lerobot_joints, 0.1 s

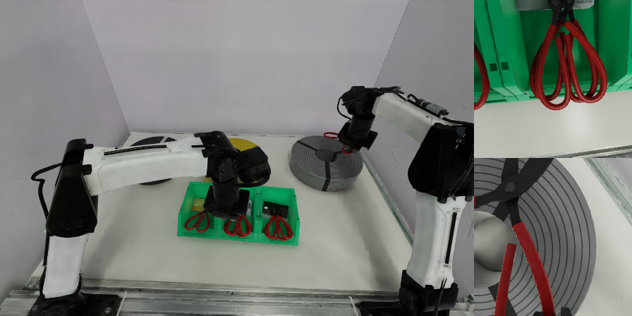R joints 7 119 113 -67 17 44, 469 -393 167, 31 -25 -92, -63 -78 0, 8. L joints -65 118 110 -77 -6 -56, 190 30 148, 13 -4 -99, -16 -99 2, 18. Camera -170 7 662, 76 1 -65, 2 -100 1
{"right_j1.pos": 7.2, "right_j2.pos": 119.1, "right_j3.pos": 113.3, "right_j4.pos": -67.5, "right_j5.pos": 16.6, "right_j6.pos": 43.5, "right_grip.pos": 9, "left_j1.pos": -65.4, "left_j2.pos": 117.7, "left_j3.pos": 109.5, "left_j4.pos": -76.6, "left_j5.pos": -5.7, "left_j6.pos": -56.3, "left_grip.pos": 19}

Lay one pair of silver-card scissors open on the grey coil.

{"right_j1.pos": 4.8, "right_j2.pos": 126.1, "right_j3.pos": 118.5, "right_j4.pos": -69.5, "right_j5.pos": 18.2, "right_j6.pos": 46.9, "right_grip.pos": 0, "left_j1.pos": -65.8, "left_j2.pos": 117.3, "left_j3.pos": 109.0, "left_j4.pos": -77.8, "left_j5.pos": -8.9, "left_j6.pos": -58.6, "left_grip.pos": 17}
